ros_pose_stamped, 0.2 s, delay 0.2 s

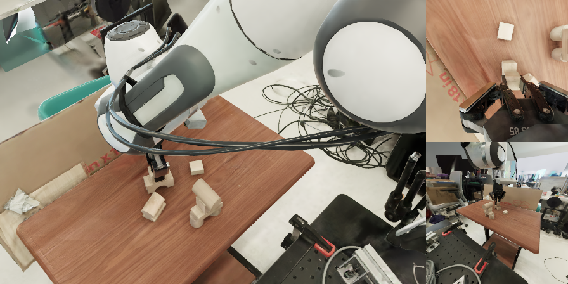R 623 49 54, -4 0 -100, -94 35 4, 29. Camera 161 310 736, 49 -45 -75, -68 -73 0
pose: {position: {x: 0.6233, y: 0.0486, z: 0.0539}, orientation: {x: 0.571, y: -0.821, z: -0.011, w: 0.016}}
gripper: {position: 0.0293}

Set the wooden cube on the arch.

pose: {position: {x: 0.6228, y: 0.0464, z: 0.0540}, orientation: {x: 0.574, y: -0.819, z: -0.001, w: 0.000}}
gripper: {position: 0.0003}
